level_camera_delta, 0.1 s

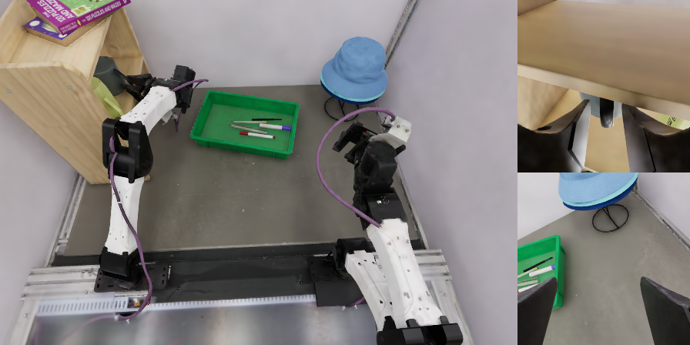R 280 599 459, 26 17 95, 91 29 -30, 86. L -407 615 689, -95 12 27, -28 0 -96, 32. Camera 861, 1 86 51, 100 -1 0

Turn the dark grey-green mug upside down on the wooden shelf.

R500500500500500500500 L502493498503499501501
